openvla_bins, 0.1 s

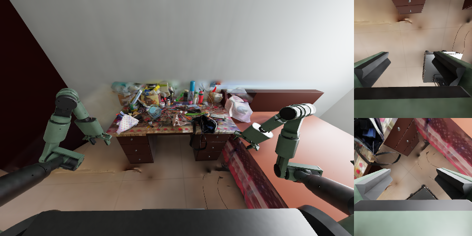R 425 172 664, -6 57 82, 71 60 -37, 75. L -475 164 626, -3 79 61, 100 2 2, 75. Base. Camera 733, 2 -79 -62

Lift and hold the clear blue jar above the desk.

126 129 128 128 128 127 255 129 128 128 129 129 128 255 128 128 128
